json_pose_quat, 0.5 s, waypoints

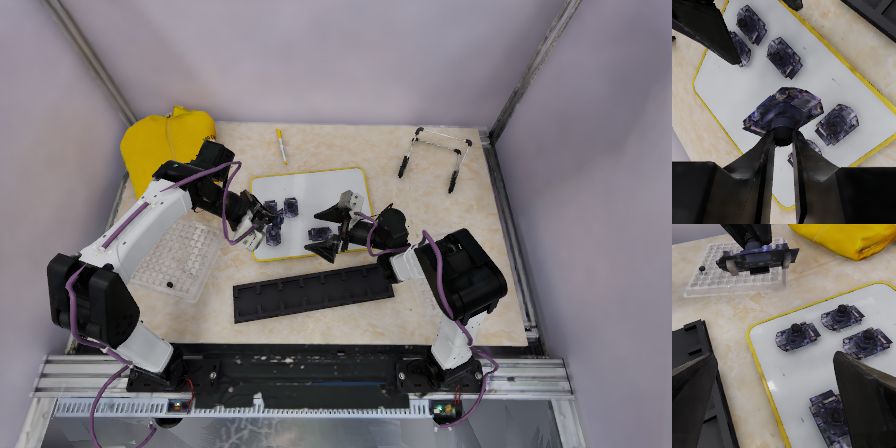R 315 -10 134, 23 97 1, 97 -23 -10, 87. L 322 93 180, -6 -72 -69, -64 56 -53, 13. Camera -82 -48 931, 46 -2 -89, 0 -100 2
{"right": {"position": [0.315, -0.010, 0.134], "rotation": [0.467, -0.574, -0.408, -0.535], "gripper": 0.087}, "left": {"position": [0.322, 0.093, 0.180], "rotation": [0.159, 0.301, -0.868, 0.362], "gripper": 0.013}}

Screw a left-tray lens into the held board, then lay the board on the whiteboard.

{"right": {"position": [0.299, -0.178, 0.180], "rotation": [0.236, -0.760, -0.285, -0.535]}, "left": {"position": [0.349, 0.064, 0.123], "rotation": [0.044, 0.378, -0.910, 0.162], "gripper": 0.000}}
